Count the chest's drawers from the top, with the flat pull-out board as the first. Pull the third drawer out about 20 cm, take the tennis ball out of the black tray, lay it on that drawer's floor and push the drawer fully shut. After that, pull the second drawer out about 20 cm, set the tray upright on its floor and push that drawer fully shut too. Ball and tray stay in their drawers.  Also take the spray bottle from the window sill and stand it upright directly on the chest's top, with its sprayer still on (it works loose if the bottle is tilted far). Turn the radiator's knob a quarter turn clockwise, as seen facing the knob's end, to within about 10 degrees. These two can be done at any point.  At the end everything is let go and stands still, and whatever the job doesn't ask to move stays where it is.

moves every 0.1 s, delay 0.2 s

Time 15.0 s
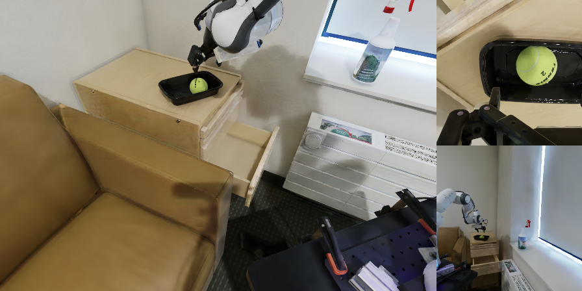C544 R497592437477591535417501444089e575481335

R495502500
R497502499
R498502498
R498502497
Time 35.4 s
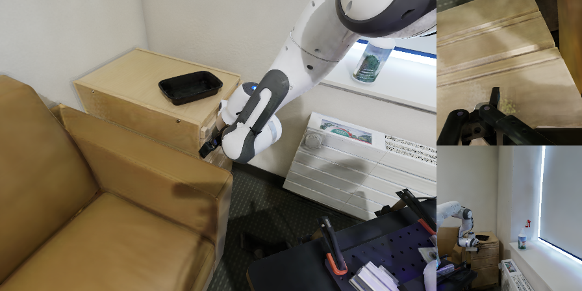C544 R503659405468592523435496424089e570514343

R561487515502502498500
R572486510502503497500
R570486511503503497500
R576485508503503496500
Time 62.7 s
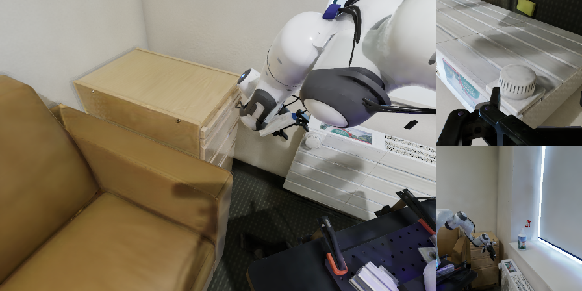C544 R594653426573569495434571524088e560534335

R511494504502506494500
R508493504502504495500e513503508
R506492504502503496500e510500507
R504492503502503497500
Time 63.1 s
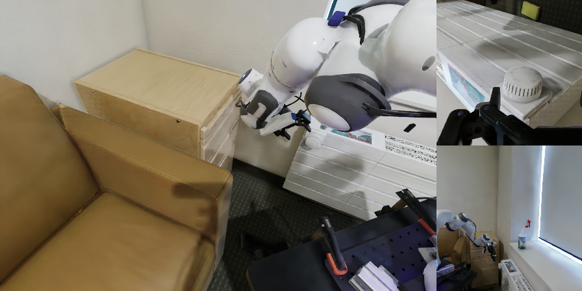C544 R597653426574567492437573526088e563537336

R504490502502503497500
R504489502502503497500
R502491501501503498500
R501494500
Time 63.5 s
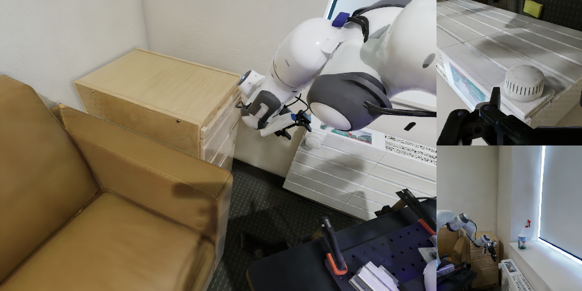C544 R597653427575565492439574528088e564537337

R500496499
R500498499
hold
hold
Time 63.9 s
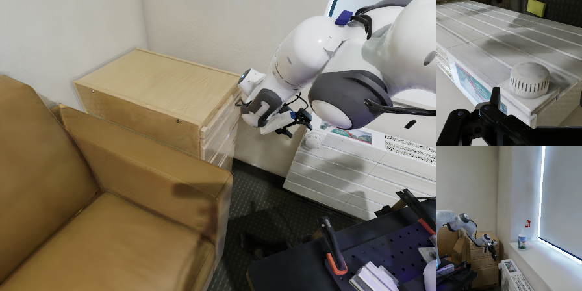C544 R598652427576565491440574530088e565537338

hold
hold
hold
hold
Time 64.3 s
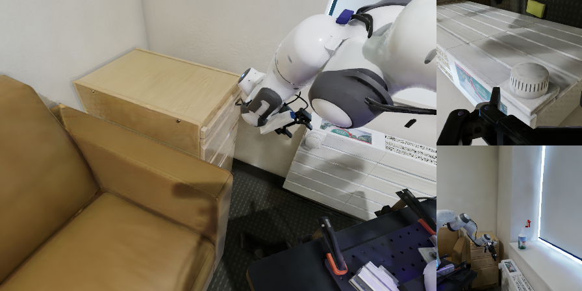C544 R598652427576565491440574530088e566537338

R513508501
R525516503
R528519504
R532526505
R530530506501496500500
R524530507501495501500e521517506
R520529507501495501500e521516506
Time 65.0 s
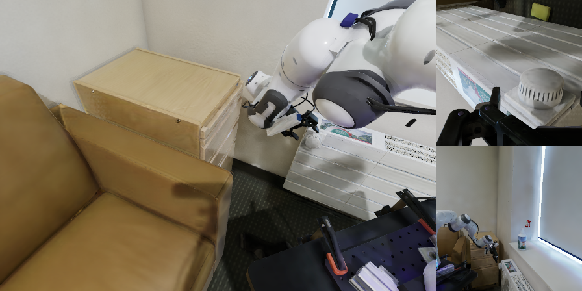C544 R607655426576564488442575531088e569539340

R516526507502496501500
R514522509503497502500
R509518509503497502500
R505517508503497501460
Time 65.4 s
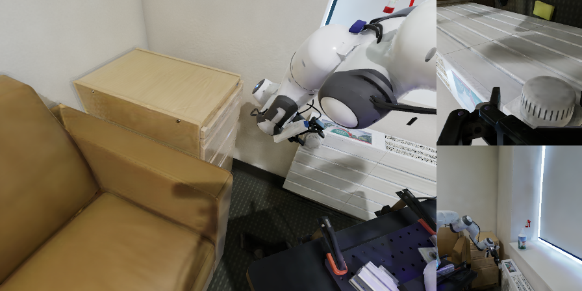C544 R613660425576563488441576529088e573541341

R503515507502497501460e513511502
R501513507502497501460e513510503
R506510506502498500460
R509506504501500500460
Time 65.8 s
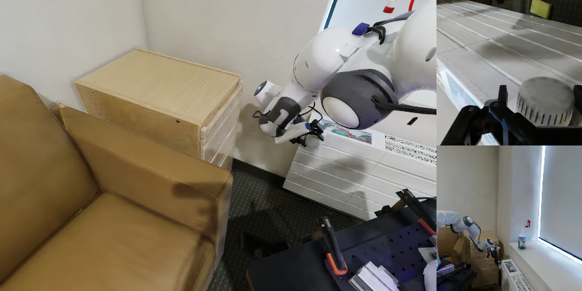C544 R613663426576565491440575528064e575542342

R510505504501500499460
R510505504501500499460
R510505504501500499460
R509505504503500504490
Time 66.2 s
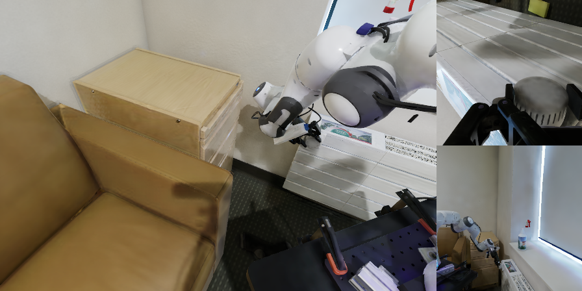C544 R612664426576565491440574528062e575541342

R508505505506500508490
R507506505509500515490
R506506505512500522490e508447514
R505507506515500526490e514442515
R505507506516500529490
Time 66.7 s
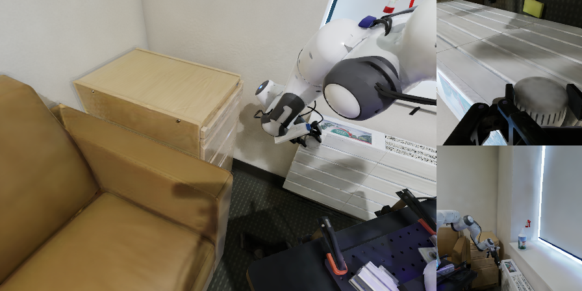C544 R612664426572569492436570530062e575537343

R504507507517500530490
R503507507517499530490
R503507507518499529490
R502507507517499529490
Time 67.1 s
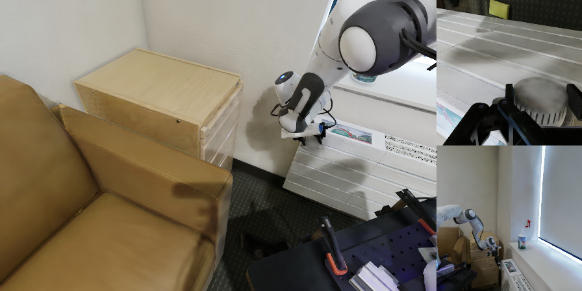C544 R612664427550587501420546538062e581520348

R502507508517500528490
R501507508517500528490
R501507508517500527490
R500507508517500527490
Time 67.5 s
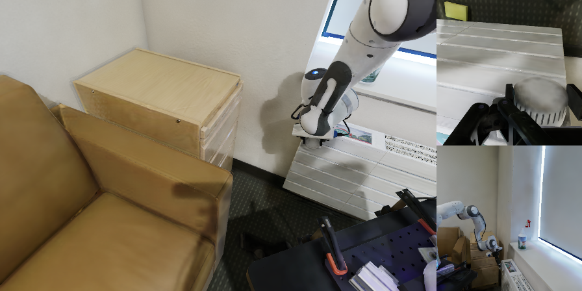C544 R611664427529595512412521542062e591513350

R500506509516500527490
R499506509516501526490
R499506509516501526490
R498506509516501526490
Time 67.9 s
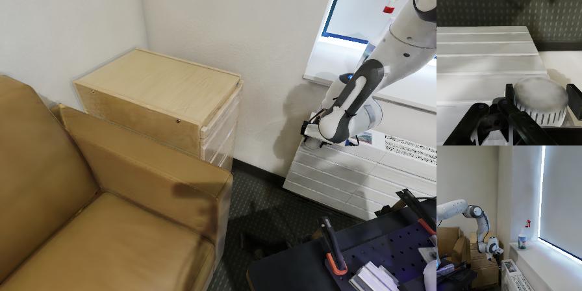C544 R611664427499597525411488543062e614512351

R498505510516501526490
R497505510517502526490
R497505510517502526490
R496504510517503526490
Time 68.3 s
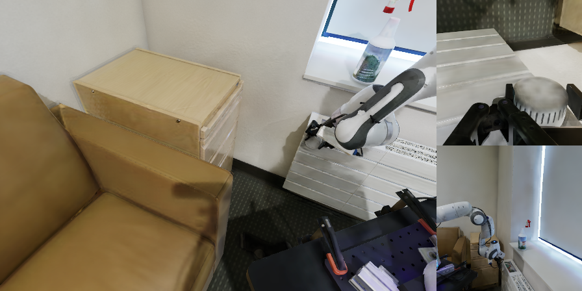C544 R610664427478591535416464541062e638518346

R496504510515503522490
R496504510513503518490
R497505510510503512490
R497505510507503506490
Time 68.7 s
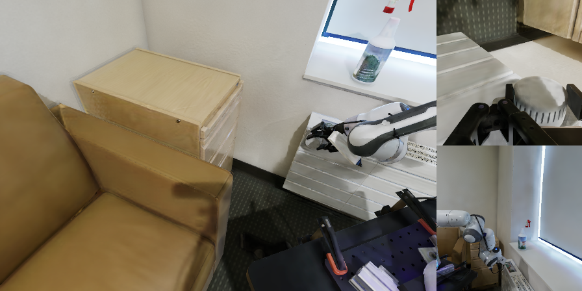C544 R610664428458579545428441535062e662535330

R497505509505502503490e496518495
R497505509503502501490
R497505509
R497505509
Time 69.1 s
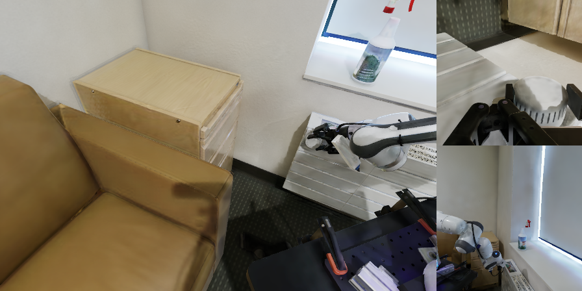C544 R610663428452572549433433533062e668545320

R497505509
R497505509
R493505502
R490505495
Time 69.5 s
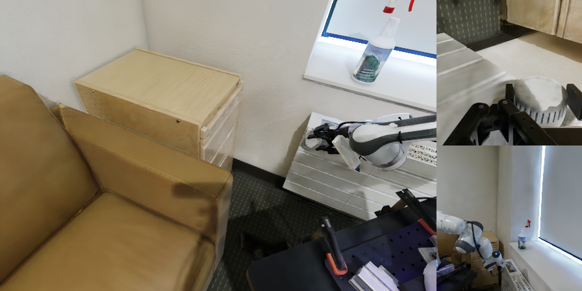C544 R610663428451572549434433533062e668545320

R489505494502502499527
R489505494502502499527
R488505492501501499527
R487508488500500499520
R483508472499500499510
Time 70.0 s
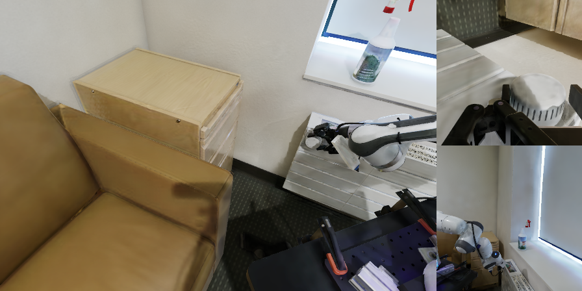C544 R610663429452571552434432532073e667545320

R480507457
R482500447497499499500
R487492443496499499500
R501471448496499498500
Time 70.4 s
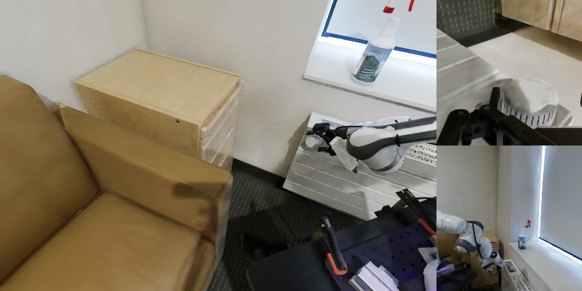C544 R607662426453569555434431530089e667544321

R512454453495500497500
R519439463496500493500
R523430470497501489500
R522426477498501485500
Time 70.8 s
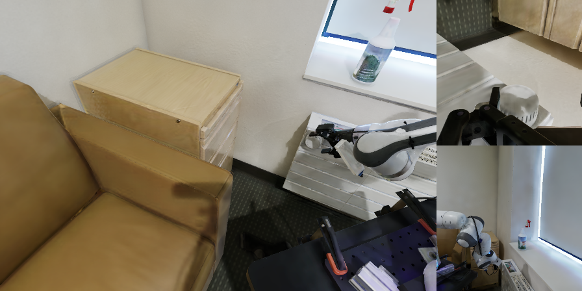C544 R608650418453568556433431528089e670529322

R520425482498501483500e463383519
R520424487499502482500e454386513
R522424489500502480500
R525425490501501480500
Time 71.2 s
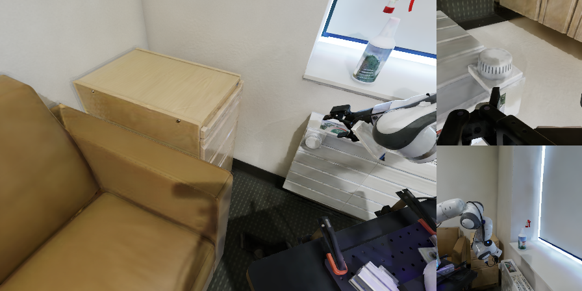C544 R614627419462571559426438527089e666503325

R529426491501502479500e444405486
R534427496502502479500
R535428499502503479500
R535430504503503479500
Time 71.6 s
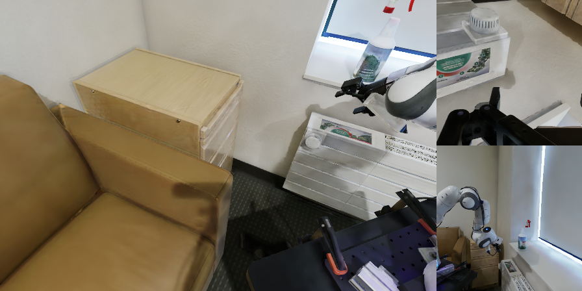C544 R619604422474574562417450524089e654478324

R535433508502503479500
R537436513502503479500
R539437518502503480500
R541438523503503480500
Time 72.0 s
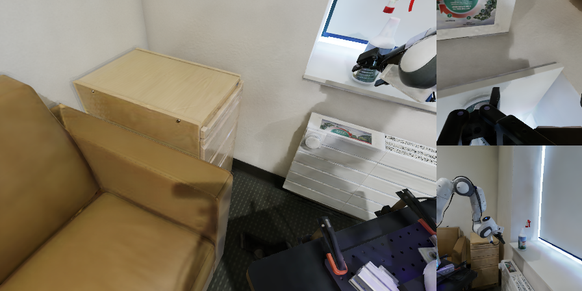C544 R628582428489573567409465523089e640461317

R543439529503503481500
R543441533503503481500
R542442536504503482500
R541443538504502482500
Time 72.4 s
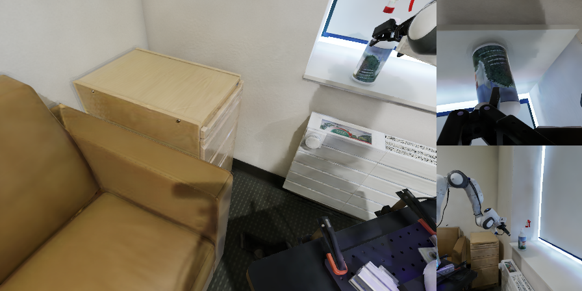C544 R638565436502571571405479523089e630453313

R540444539504502482500
R529463527502502487500
R518482515501501492500
R510497505499501496500
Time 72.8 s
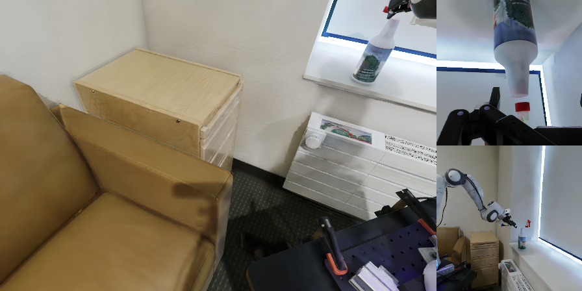C544 R650545449516565575403497524089e621450312

R509505499
R510507498
R508506499
R505505500
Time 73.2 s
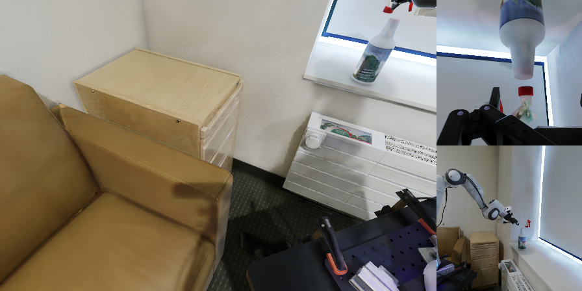C544 R650543451517564575403499524089e618450313

R503504501
R501503501
R501501502
hold
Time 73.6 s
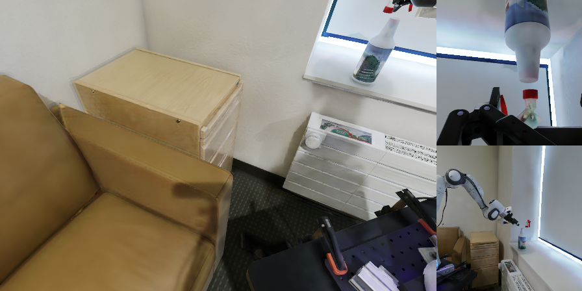C544 R652544450519565574403500525089e617450313

hold
hold
hold
hold
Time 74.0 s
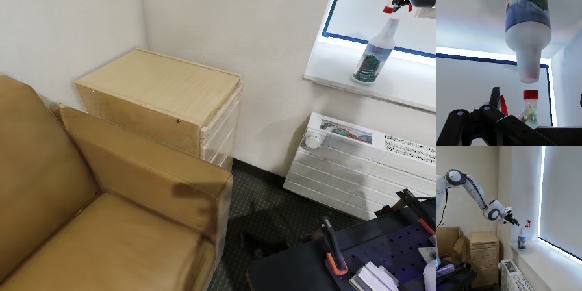C544 R652544451519565574403500525089e617451314

hold
R502511510500500500491
R505521520500500500491
R508530530500500500485
R510535537501500500492
R510533537501500500493
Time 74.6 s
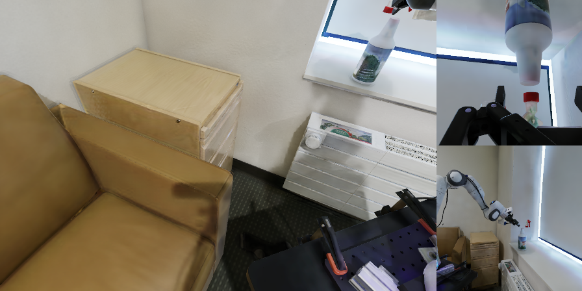C544 R652547452519565573403501525078e618452317

R511530538
R510527538
R510523535
R509521532
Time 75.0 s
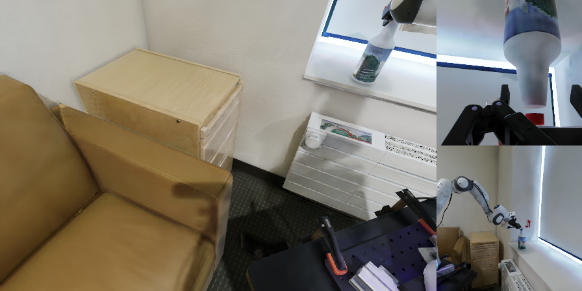C544 R655557461519566573403501525071e620460326

R507515525502500501460
R505509519502500501460
R503504512502500501460
R502500506501500501460
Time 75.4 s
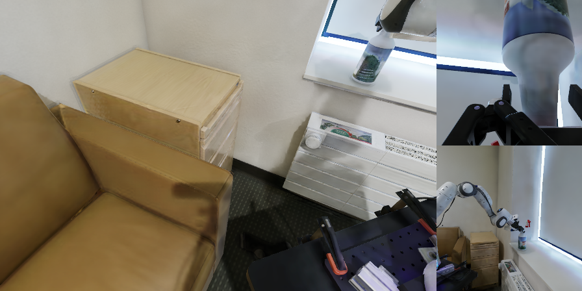C544 R657563469520565573403501525062e621468333

R501498503501500501460
R500498501501500501462
R500498501501500501464
R500498501501500501464
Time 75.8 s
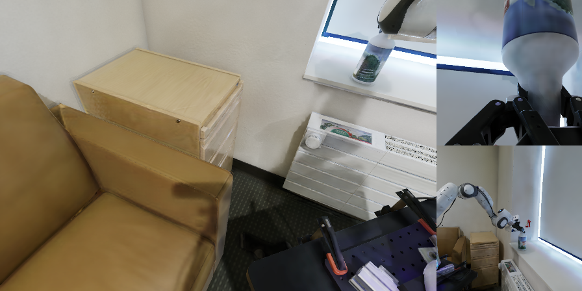C544 R657564471520565573403501525036e622470334

R500498501501500501464
R500498501
R500488498
R499478495
R497467491
R496457488
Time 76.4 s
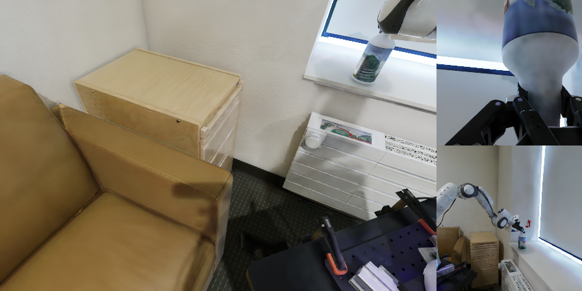C544 R657564471520565573403501525036e622470334

R496457489
R497461489
R497469490
R497476491
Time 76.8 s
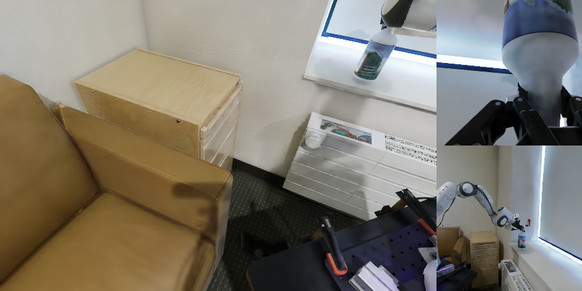C544 R657560470519566573403501525036e622467332

R498479493
R498479494
R498478495
R499482496
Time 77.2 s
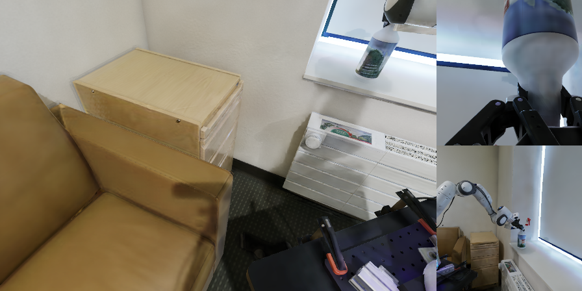C544 R657558469519566573403501525036e621465331

R500489497
R500497499
R501502500
R501504502
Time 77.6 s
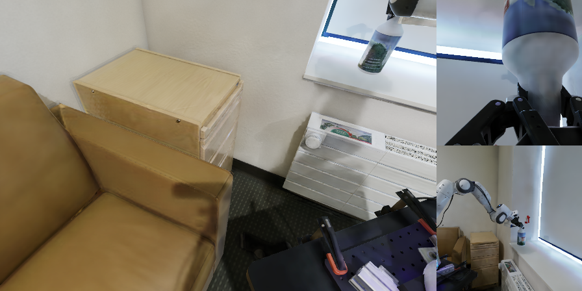C544 R656552467519565574403500524036e621462328

R501503503
R502501504
R502501504
R502501505
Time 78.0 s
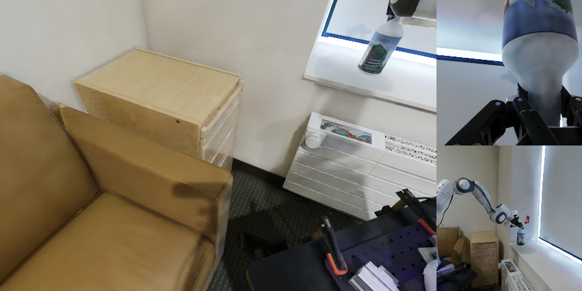C544 R656553466519565573403500525036e621462328

R501501505
R501501505
R501500505
R501499505
R501499504
R500499503
hold
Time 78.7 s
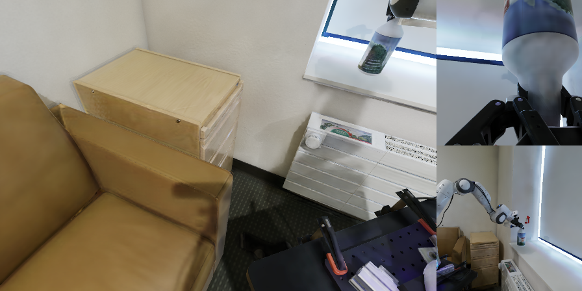C544 R656553467519565574403500525036e621462328

hold
R488500491500498500490
R476501482500497500490
R464502473500495501490
